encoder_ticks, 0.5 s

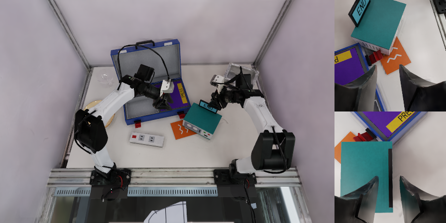R joints 0 82 63 -36 -45 -44, 333 -204 172, 41 71 -57, 86 -51 -1, 32. L joints -29 102 89 -46 57 53, 295 3 211, -15 -87 -46, -99 16 1, 33. Camera -179 -3 962, 50 3 -86, 0 -100 -3
2047,2981,2762,1643,1534,1546,32,1712,3206,3060,1520,2691,2656,33

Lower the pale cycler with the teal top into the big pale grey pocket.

2052,2992,2736,1676,1543,1547,31,1712,3209,3062,1518,2697,2658,32
